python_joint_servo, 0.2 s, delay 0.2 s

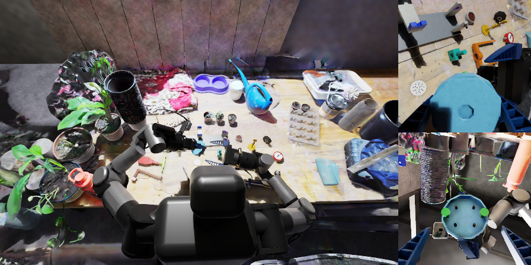R joints -14 -50 21 -101 -147 49 -21, 365 -47 191, 26 96 10, -94 27 -19, 94. L joints -55 52 -25 -115 87 74 43, 382 11 201, 20 -67 -72, -32 -74 60, 78. Camera -89 27 1154, 51 -2 -86, -3 -100 1
right.servo_j([-0.250, -0.873, 0.364, -1.763, -2.558, 0.850, -0.360])
right.gripper.move(0.094)
left.servo_j([-0.952, 0.899, -0.441, -2.013, 1.514, 1.294, 0.745])
left.gripper.move(0.078)

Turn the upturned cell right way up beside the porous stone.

right.servo_j([-0.277, -0.841, 0.394, -1.760, -2.546, 0.826, -0.334])
left.gripper.move(0.037)
